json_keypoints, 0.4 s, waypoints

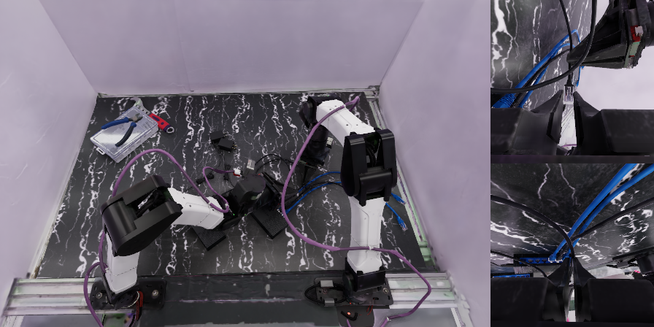R 314 -206 61, -31 3 -95, -51 -85 14, 4. L 265 -155 77, 57 -73 -38, 21 -32 92, 11. Camera -117 -14 843, 53 -1 -84, -2 -100 0
{"right": {"points": [351.1, -209.7, 175.2, 320.0, -196.0, 59.5, 307.9, -216.2, 62.8]}, "left": {"points": [196.5, -67.7, 122.7, 268.3, -160.0, 91.5, 261.8, -149.9, 62.5]}}

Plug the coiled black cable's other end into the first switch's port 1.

{"right": {"points": [350.9, -209.4, 175.5, 324.7, -187.3, 58.4, 302.2, -225.0, 64.7]}, "left": {"points": [195.3, -68.0, 121.8, 267.0, -157.9, 86.2, 262.9, -151.7, 67.6]}}
